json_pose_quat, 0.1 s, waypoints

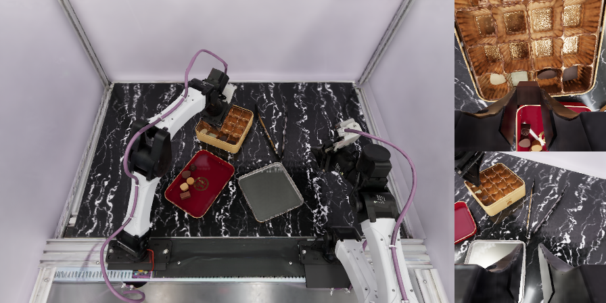R 248 -238 247, 88 41 -25, 43 -90 0, 22. L 440 68 98, 35 -20 -92, -48 -88 1, 27. Camera -186 22 938, 52 0 -86, 1 -100 0
{"right": {"position": [0.248, -0.238, 0.247], "rotation": [0.134, -0.770, -0.172, -0.599], "gripper": 0.022}, "left": {"position": [0.440, 0.068, 0.098], "rotation": [0.057, 0.948, -0.243, 0.197], "gripper": 0.027}}

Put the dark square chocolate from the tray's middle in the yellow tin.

{"right": {"rotation": [0.133, -0.769, -0.177, -0.600]}, "left": {"position": [0.464, 0.066, 0.100], "rotation": [0.052, 0.950, -0.229, 0.206], "gripper": 0.021}}
